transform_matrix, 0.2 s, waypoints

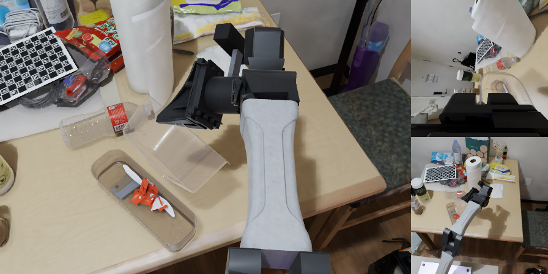R 552 -64 228, 62 68 -40, 7 -55 -83, 1. Camera 150 2 748, 54 -19 -82, -33 -94 0
matrix: 0.783 0.070 0.618 0.552 -0.485 -0.553 0.677 -0.064 0.389 -0.830 -0.399 0.228; gripper: 0.001

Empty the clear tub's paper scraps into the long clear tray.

matrix: 0.723 0.215 0.656 0.559 -0.323 -0.734 0.597 -0.061 0.610 -0.644 -0.461 0.218; gripper: 0.000
